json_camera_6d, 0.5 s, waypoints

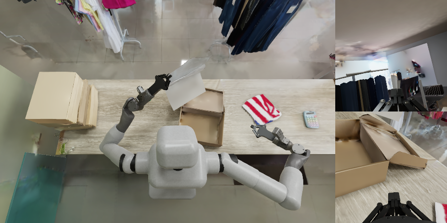R 537 94 1057, -71 -48 52, 58 -81 6, 0. L 11 -180 825, 73 -58 -37, 56 81 -17, 1. Camera 1222, 0 -34 -94
{"right": {"position": [0.537, 0.094, 1.057], "rotation": [-0.388, -0.345, -0.855, 0.584, -0.810, 0.061], "gripper": 0.000}, "left": {"position": [0.011, -0.180, 0.825], "rotation": [-0.393, 0.086, -0.915, 0.563, 0.809, -0.166], "gripper": 0.001}}

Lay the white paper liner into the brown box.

{"right": {"position": [0.537, 0.094, 1.057], "rotation": [-0.387, -0.344, -0.855, 0.584, -0.809, 0.061], "gripper": 0.000}, "left": {"position": [0.050, -0.161, 0.820], "rotation": [-0.538, -0.183, -0.823, 0.303, 0.868, -0.392], "gripper": 0.000}}
